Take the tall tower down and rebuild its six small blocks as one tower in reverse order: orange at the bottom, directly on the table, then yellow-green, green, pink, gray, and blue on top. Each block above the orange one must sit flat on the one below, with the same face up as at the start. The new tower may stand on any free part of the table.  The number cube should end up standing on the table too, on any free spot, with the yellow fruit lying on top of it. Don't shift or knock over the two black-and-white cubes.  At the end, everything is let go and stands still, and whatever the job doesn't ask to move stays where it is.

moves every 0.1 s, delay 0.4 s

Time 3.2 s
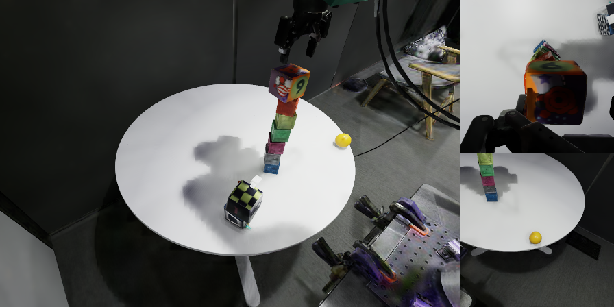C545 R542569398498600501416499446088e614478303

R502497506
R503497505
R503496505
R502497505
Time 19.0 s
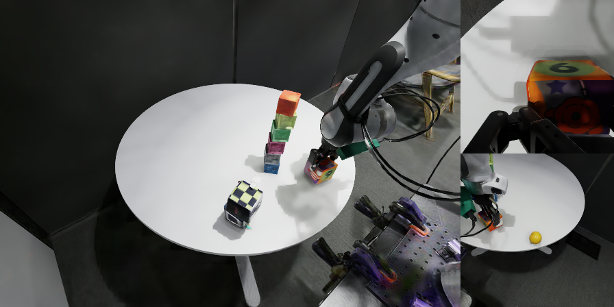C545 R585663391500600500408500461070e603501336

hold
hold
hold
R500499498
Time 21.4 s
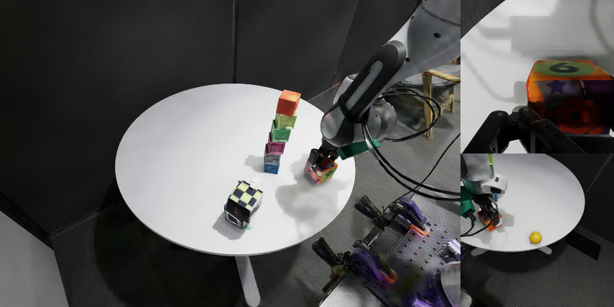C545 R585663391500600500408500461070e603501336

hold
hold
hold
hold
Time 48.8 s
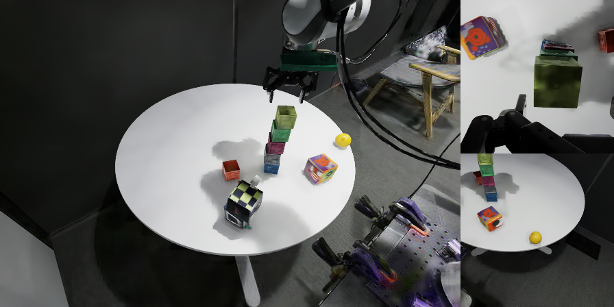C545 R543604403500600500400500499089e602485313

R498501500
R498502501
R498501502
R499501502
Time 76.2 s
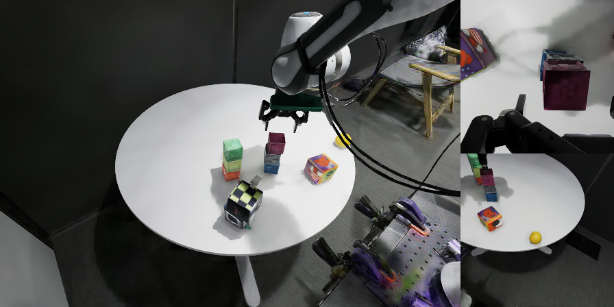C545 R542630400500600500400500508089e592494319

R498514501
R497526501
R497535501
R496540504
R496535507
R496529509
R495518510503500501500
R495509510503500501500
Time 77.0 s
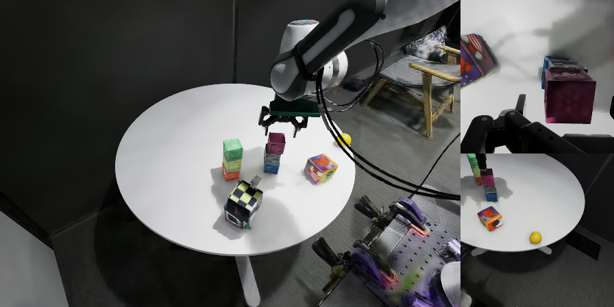C545 R542635398501600498400501508089e591495321

R495503509503500501500
R495501508503500501500
R496501507503500501460
R496501507503500501460
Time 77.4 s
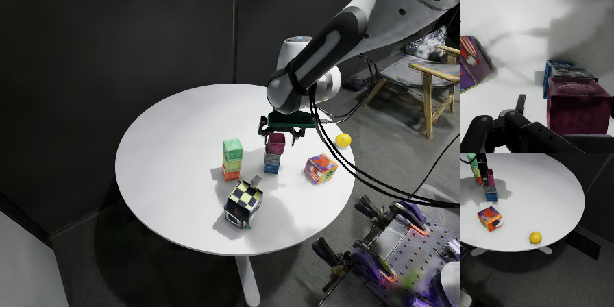C545 R543644398501600497400502508089e588500324

R497502505502500501460
R498502503501500501460
R499502502501500500460
R499501501500500500460
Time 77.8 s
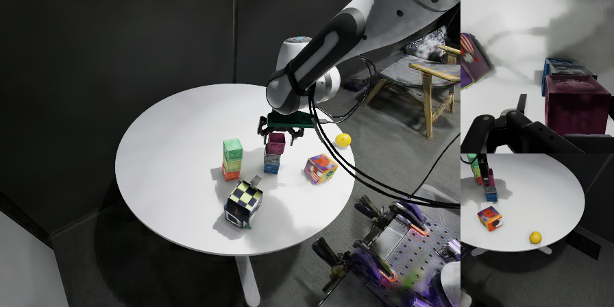C545 R542643399501600499400501508076e587500324

R500501501500500500460
R500501501500500500460
R500493501500499500460
R499485500
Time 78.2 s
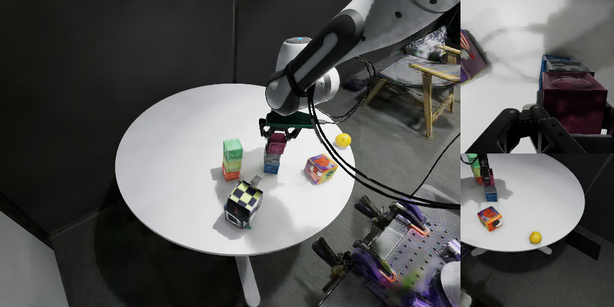C545 R541643399500600500400500508054e587500324

R490471498500496500490
R482459495500494500490
R468449488499489499490
R458443482499486498490
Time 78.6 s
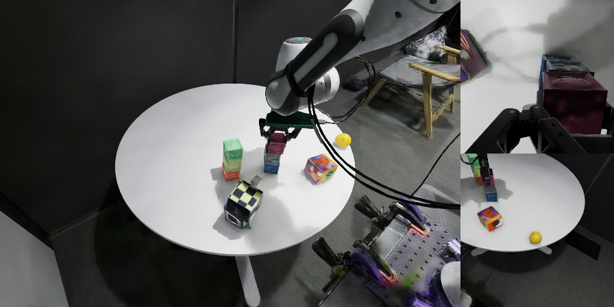C545 R541643400500600500400500507054e587500324

R455450480499485498490
R457460480499486497490
R462471483499487497490
R466483486499488496490
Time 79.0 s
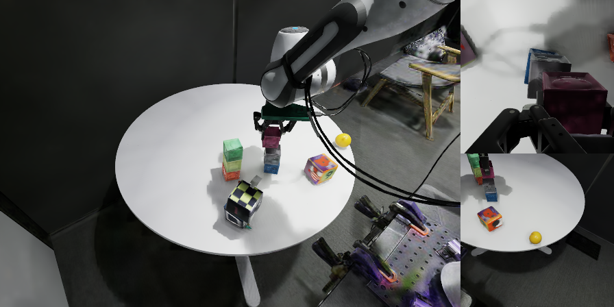C545 R534636400498600501400498502054e587499322

R470491489499489496490
R474497492499491496490
R478501494499492496490
R486501496499494496490
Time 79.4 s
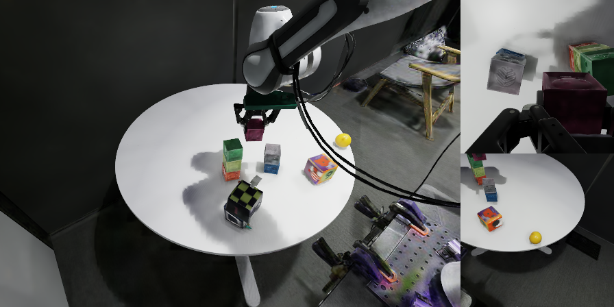C545 R517624395497600501401497487054e586497318

R489501497500495496490
R492501498500496496490
R493500497500497496490
R494500497500497496490
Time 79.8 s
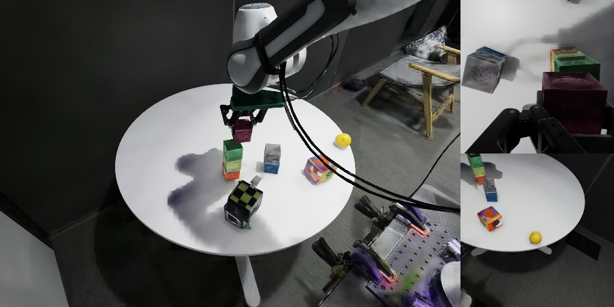C545 R508625392497600500402497480054e583500318

R495500497500497496490
R495500497500497496490
R496500497500497496490
R498498497500498496490
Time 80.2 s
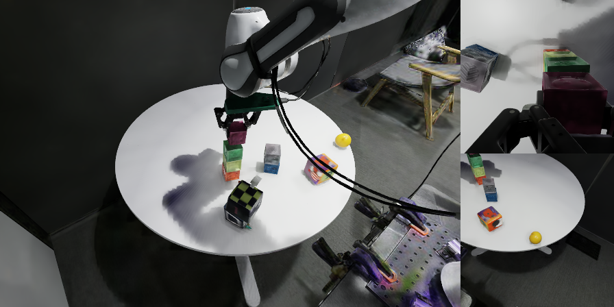C545 R505626392497600500403497478054e581502319

R500497498500498497490
R502495498500498497490
R503495498500499497490
R504495498500499497490
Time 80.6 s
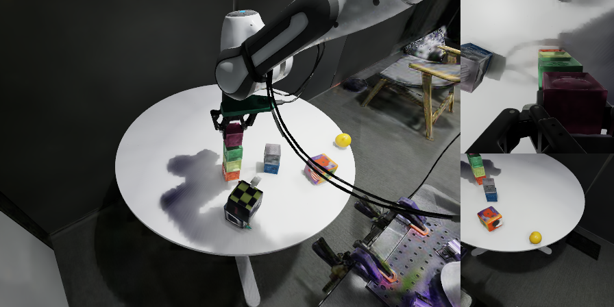C545 R502628391497600500403497476054e579503319

R504495498500499497490
R504495498500499497490
R503495498
R502496499
R502497499
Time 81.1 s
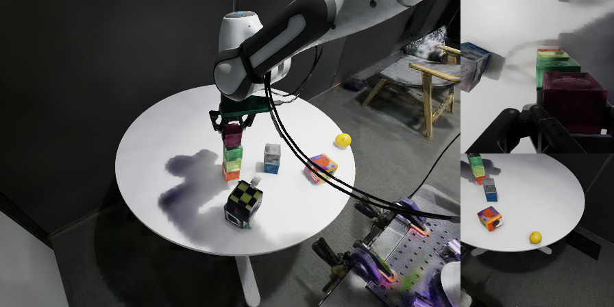C545 R502628391498600500403498475054e579504319

R502498499
R502498500
R502498500
R502498500
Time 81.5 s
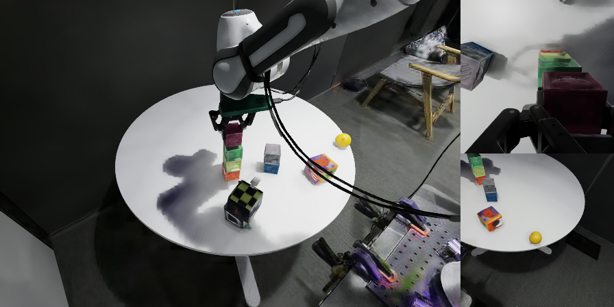C545 R502627391500600500404500474054e579504319

R502498499
R501499499
hold
R501500499
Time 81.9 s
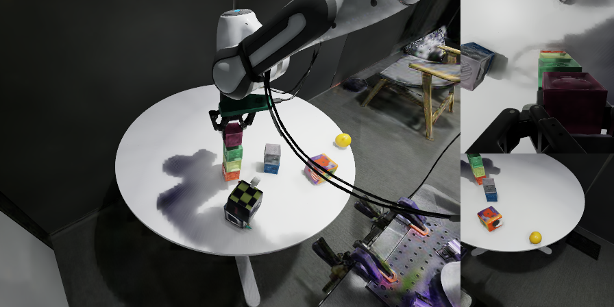C545 R502627391500600500403500474054e579504319

R502501499
R502501499
R502506498
R503511498
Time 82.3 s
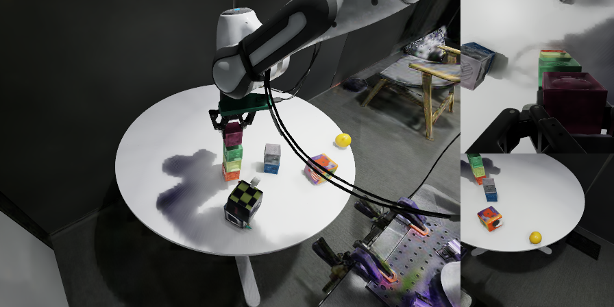C545 R502626391500600500403500475054e579504319

R502512498
R500513500
R498510502
R496508503
R495507504
R494507504
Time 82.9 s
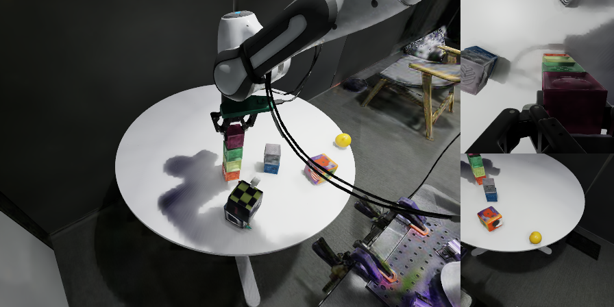C545 R504628390501600499403501475054e579504319

R494507504
R495507503
R496506502501500501535
R497504501500500501535
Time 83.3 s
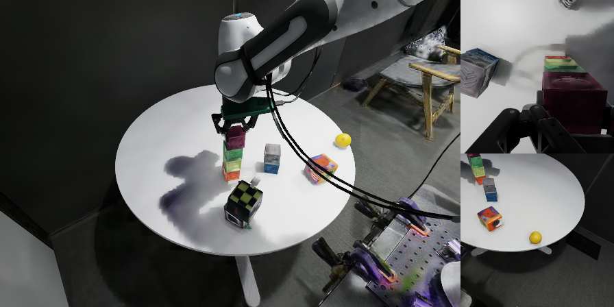C545 R504629390501600499403501475054e579504319

R497501501500500500535
R498500500500500500527
R498499500499500500518
R498499501499500500508
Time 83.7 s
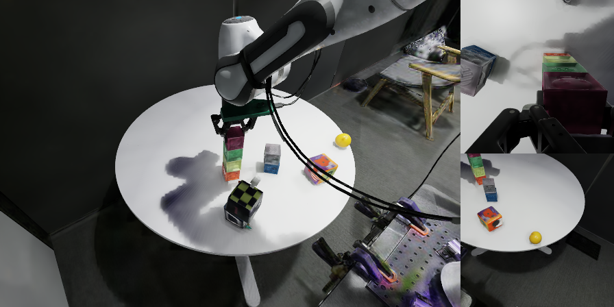C545 R504630390500600500403501475058e578504319

R498499501
hold
hold
hold
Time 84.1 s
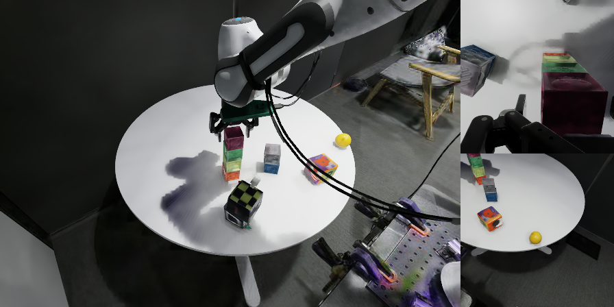C545 R503631390500600500403501475089e578505319

hold
hold
hold
R501489499
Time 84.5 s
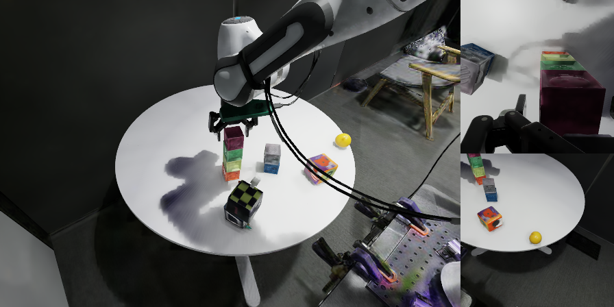C545 R503630391500600501403500475089e578505319

R500480499
R508464500500495501500
R516450501500491501500
R530449503500484500500
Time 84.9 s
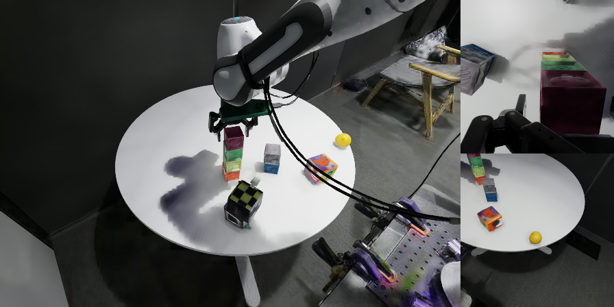C545 R503630391501600500403501475089e578505319

R542453504500479500500
R542467501501481499500
R548478499501478499500
R550485497501475499500
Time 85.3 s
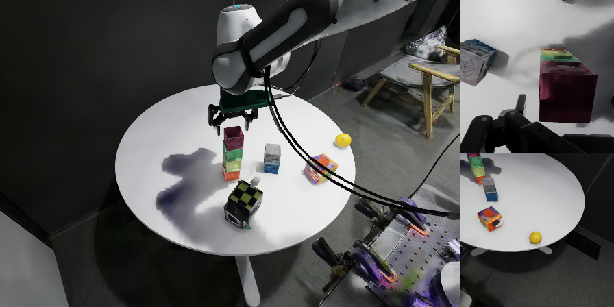C545 R503621393500600499405499469089e581502319

R552492498501471499500
R554496500501470499500
R551504500502469500500
R547511500502469501500
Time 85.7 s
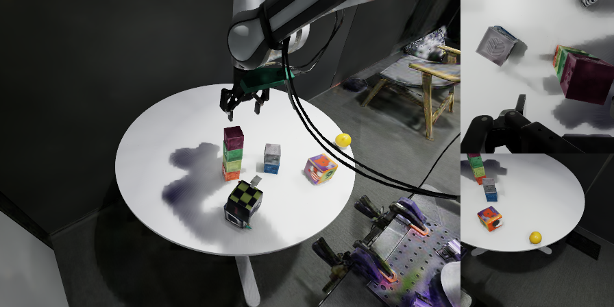C545 R514613396500600499413499451089e588496318

R541521499503468501500
R536528499503468501500
R529534498503468501500
R523539498503469501500
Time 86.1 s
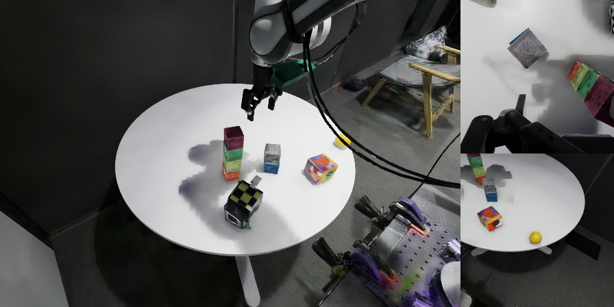C545 R526613399501600497427499432089e593493319

R517542499504471501500
R512542500504474501500
R509537500503478500500
R506527500503483500500
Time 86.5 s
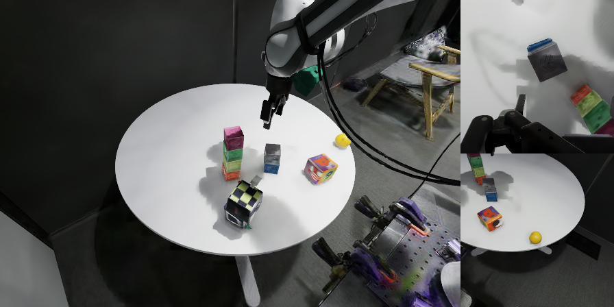C545 R536623399500600497453497412089e596493322

R504521500503486501500
R502516501504489501500
R502514502504490501500
R502513501504491501500
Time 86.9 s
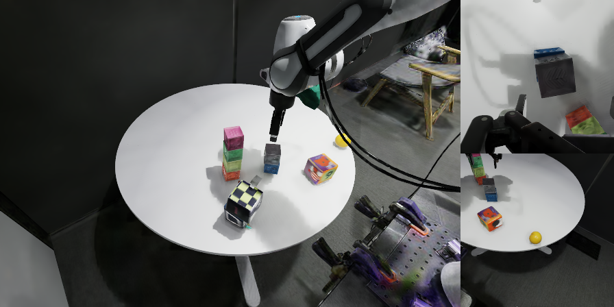C545 R539635399501600497472497404089e595496326

R503512501503492500500
R503512501503492500500
R502511501503493500500
R501510502503493501500
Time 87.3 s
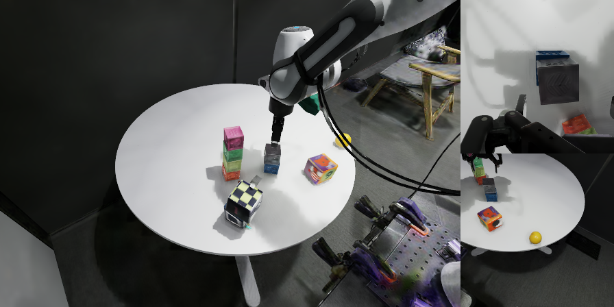C545 R539639399500600497480497402089e594499328

R501507503503494501500
R501505503503495501500
R501502503503496501500
R500501503504496501500
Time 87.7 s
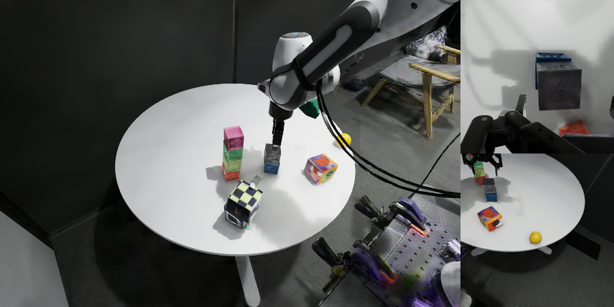C545 R540642399501600497484497401089e594500329

R500501503504497501500
R500501503504497501500
R501501501502497500500
R502501498
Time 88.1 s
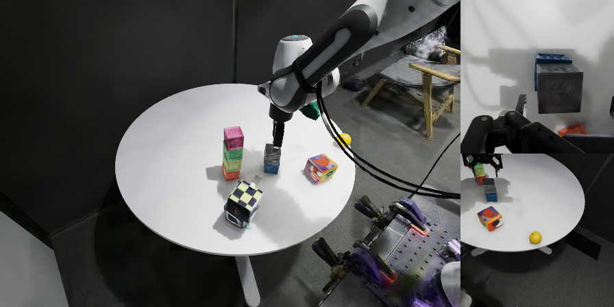C545 R540643399501600497485497401089e593501330

R502500498
R502500498
R502499499
R501498499
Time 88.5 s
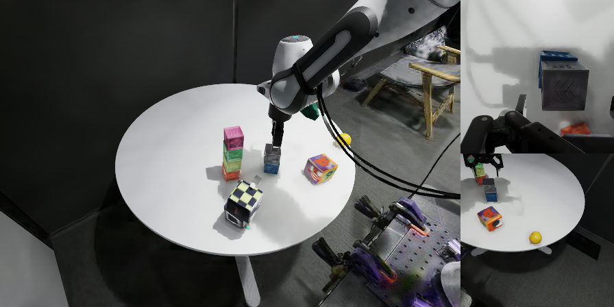C545 R539643400500600499488499401089e593501330

R501498499
R500498499
R500498499
R499510500
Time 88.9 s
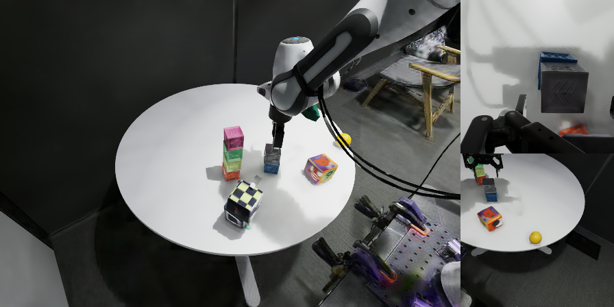C545 R540644400500600500489500401089e593501330

R499523500500499500500
R499533501
R498540501
R498538502
R497532504
R496521507
R495512508
R494507509
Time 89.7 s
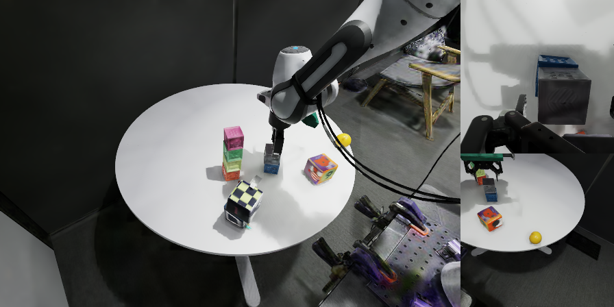C545 R540650398500600499490499401089e592504332

R495505508
R495505507501500500460
R496506506500500500460
R497506505500500500460
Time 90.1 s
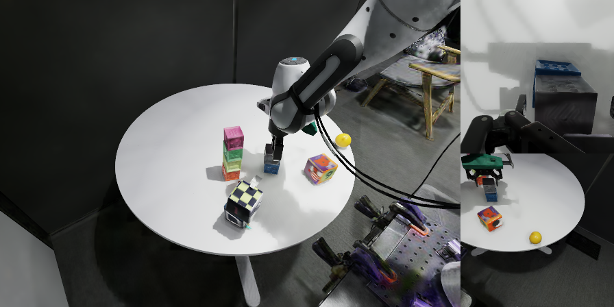C545 R541656398500600499490499401089e590507334

R498505504500500500460
R499503503500500500460
R499501501500500500460
R500500501500500500460
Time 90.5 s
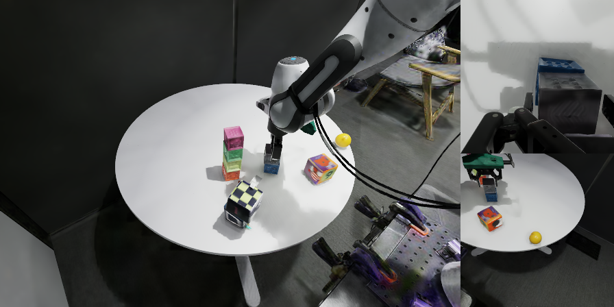C545 R540656399500600500490500401071e590508334

R500500501500500500460
R500492501500500500460
R500484500
R499467500500498500490
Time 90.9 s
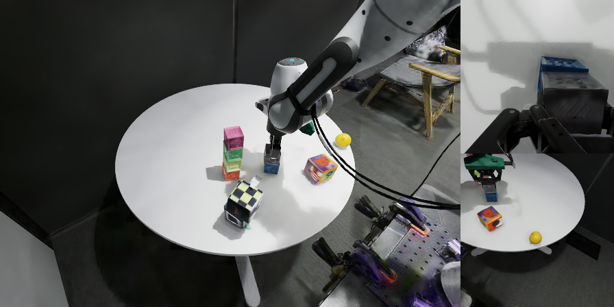C545 R540657400500600500490500401054e590509335

R499451499500496500490
R498433495499493499490
R497421491498491499490
R493416487498489499490
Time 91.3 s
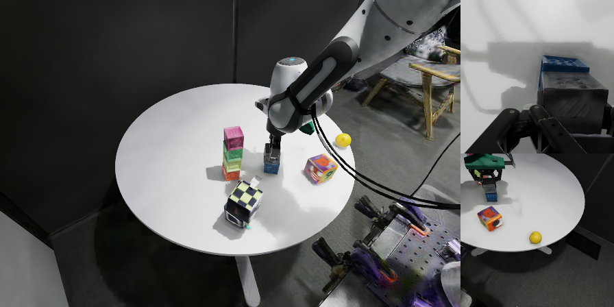C545 R539656400500600500490500401054e590508334

R490416484498489499490
R482421481499488498490
R476427479499487498490
R469443479499488498490
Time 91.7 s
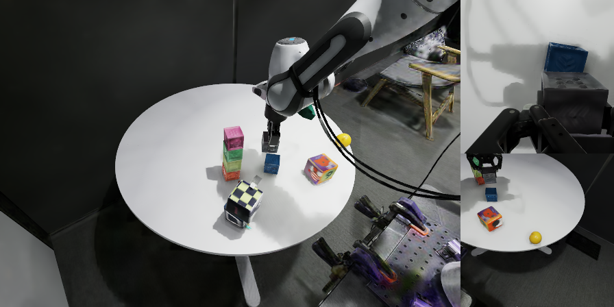C545 R535639402499600501498501400054e594501330

R465458479498490498490
R465470480498491498490
R465483482498492498490
R467492485499493498490
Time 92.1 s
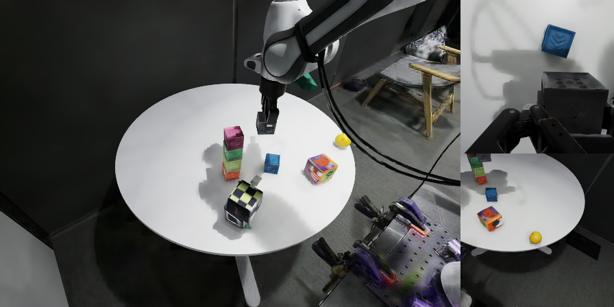C545 R527618400498600501510502401054e597493323

R470498487499495498490
R474502489499496498490
R482502492498497498490
R485502493499498497490
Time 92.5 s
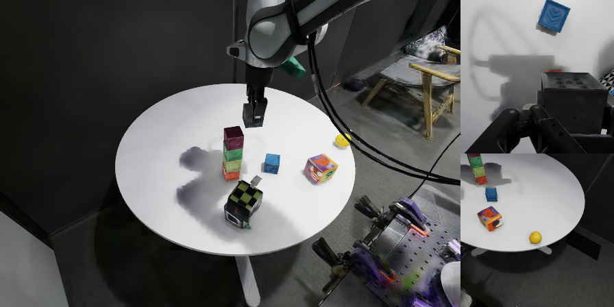C545 R515610395498600501518501402054e595493321

R488501494499499497490
R489501493
R490500492
R490500492499500498490
